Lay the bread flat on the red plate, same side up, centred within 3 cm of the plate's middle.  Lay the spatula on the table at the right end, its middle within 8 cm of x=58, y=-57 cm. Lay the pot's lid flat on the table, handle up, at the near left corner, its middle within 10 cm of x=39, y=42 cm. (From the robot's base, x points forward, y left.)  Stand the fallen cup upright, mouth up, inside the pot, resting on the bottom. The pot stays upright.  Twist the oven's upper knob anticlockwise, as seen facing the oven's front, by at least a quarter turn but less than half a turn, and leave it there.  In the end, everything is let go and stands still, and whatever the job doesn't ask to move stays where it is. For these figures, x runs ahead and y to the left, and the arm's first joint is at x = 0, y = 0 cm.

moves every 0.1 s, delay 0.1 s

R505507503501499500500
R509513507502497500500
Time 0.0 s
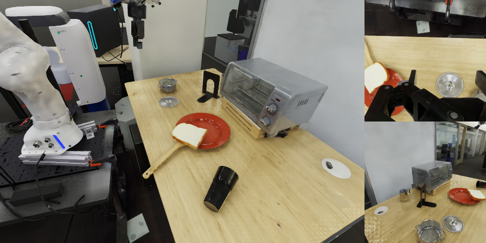C538 R451553446490597479460516590088e363466391

R521531515504493500500
R530547522506490500500
R537563526507487500500
R541573528508485500500
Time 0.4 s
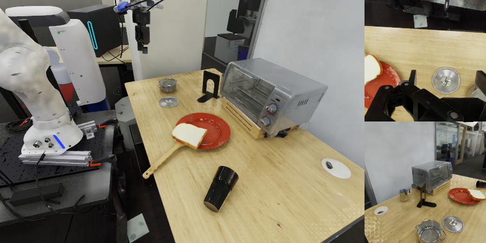C538 R456561451492598483456512589088e368466393

R542578528508484499500
R542580527508483499500
R542580525508483498500
R541580524508483498500
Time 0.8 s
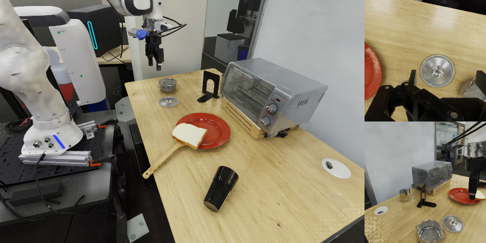C538 R467584459495599491443505582088e384467399

R539577522507484498500
R537575521506484498500
R532559518505488498500
R528544515504491498500
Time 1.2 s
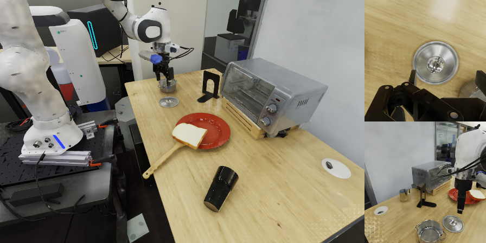C538 R475607465498600497432501573088e401473405

R521524510502494499500
R516509506501496499500
R512500503501497498500
R510497501500497498500
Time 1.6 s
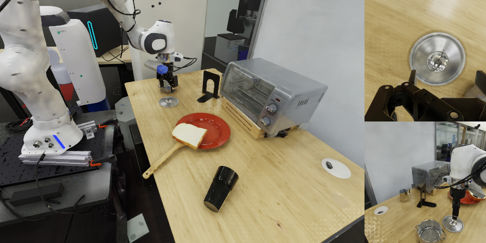C538 R479616468498600500429499570088e410478408

R509497500500497498500
R508498499
R506498499
R504499499
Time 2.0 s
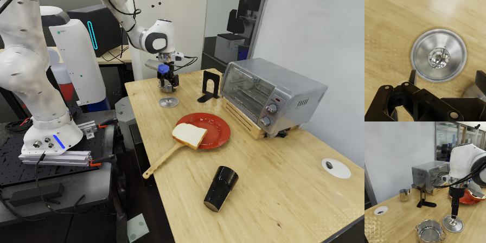C538 R481616469500600500428500569088e410478408

R502500499
hold
hold
hold
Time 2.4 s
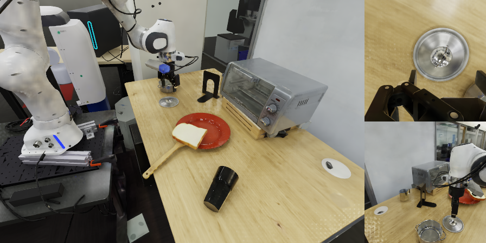C538 R482615468500600500427500568088e410478408

R499507500500509500480
R499513500500518500480
R497525500500534500460
R494536501500545501460
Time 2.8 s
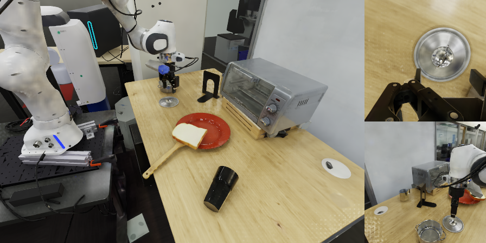C538 R482617468500600500433500575070e411479409

R493540503500538501464
R492540503500527501474
R494530503500516500484
R496519502500510500495
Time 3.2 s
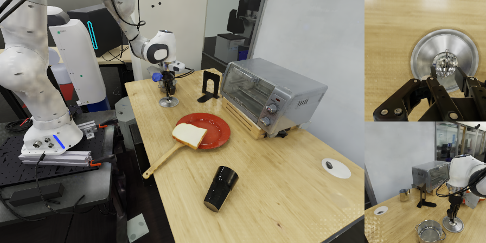C538 R481628467500600501460499592031e416483412

R498509502499506500500
R498502503499504499500
R498499503499504499500
R498499503499504499500
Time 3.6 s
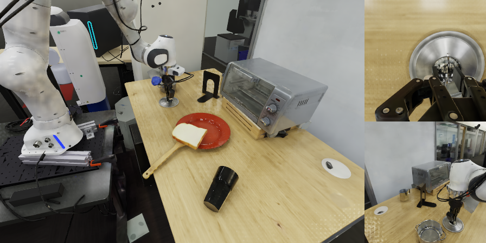C538 R481631467499600501464499593028e418485413

R498499503499503500500
R498499502499503500500
R498499502
R498500501
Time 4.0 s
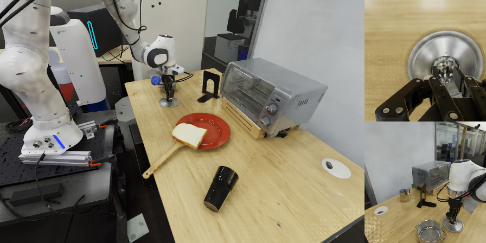C538 R481631468500600501465499594028e418485414

hold
hold
hold
hold
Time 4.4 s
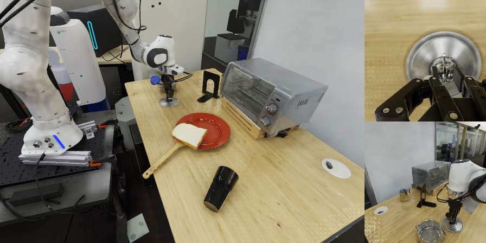C538 R481631468500600500467500594028e417485414

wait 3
R499499499500500500472
R500499499500500500472
R500499499500500500474
R500499499500500500486
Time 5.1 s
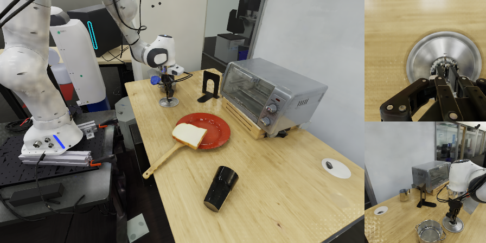C538 R481631468500600500467500594010e417485414

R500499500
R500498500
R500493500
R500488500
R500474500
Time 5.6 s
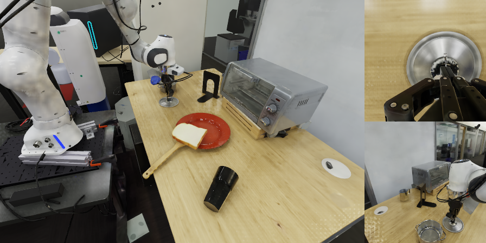C538 R481631468500600500467500594003e417484414

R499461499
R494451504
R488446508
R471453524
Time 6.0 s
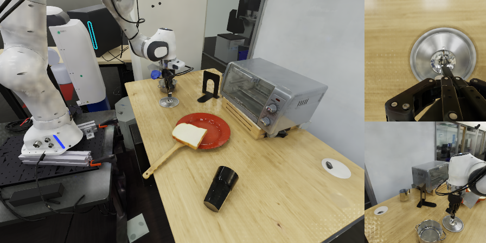C538 R482622468501600499466502594000e413481412

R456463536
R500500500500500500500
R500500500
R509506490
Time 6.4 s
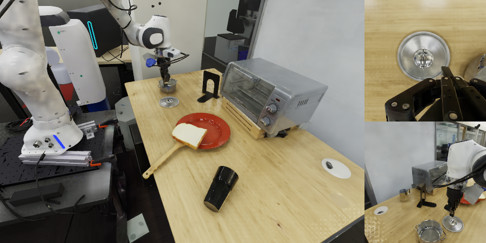C538 R477613475501600499466502594000e406477411

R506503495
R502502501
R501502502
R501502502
